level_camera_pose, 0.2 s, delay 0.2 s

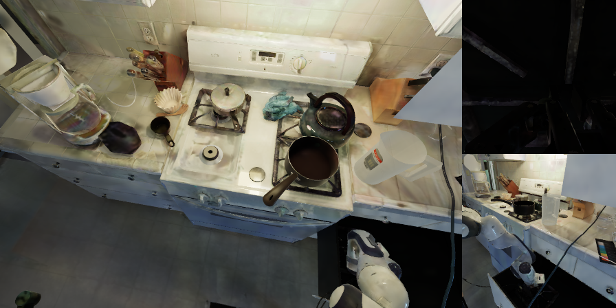R 638 1254 83, 5 95 30, -99 0 17, 21. Camera 804, 0 89 47, 100 0 0
R659814271505595530401500517021

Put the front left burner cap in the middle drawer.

R659813271505595531401500517008
